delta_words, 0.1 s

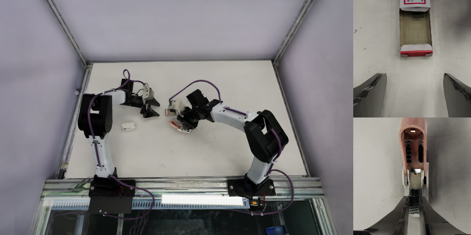R 26 895 447, -60 79 12, 27 6 96, 11. L -111 908 549, 94 35 1, 2 -1 -100, 56. Camera 946, -1 88 48, 100 1 0

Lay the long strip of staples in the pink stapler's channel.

R right 1 down 9 tipnear 1 tipright 1 close 6 L right 0 open 1
